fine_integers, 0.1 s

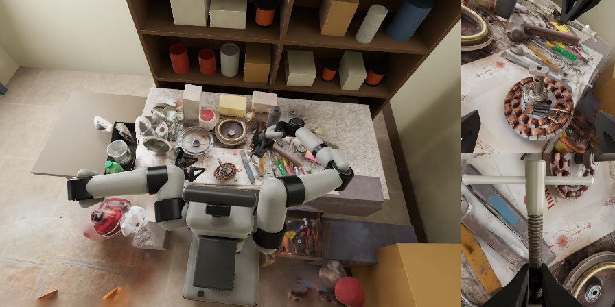R 390 -117 146, -16 41 -90, 35 88 34, 9. L 296 135 138, 44 -86 -24, -74 -50 45, 89. Camera -199 -32 1178, 48 2 -88, 7 -100 2
38971,-11660,14554,-4607,-28235,-5662,922,29557,13458,13777,18660,-5944,10838,8900

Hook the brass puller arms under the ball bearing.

39210,-9229,16328,-6279,-27145,-6515,0,29581,13453,13796,18670,-5963,10839,8894
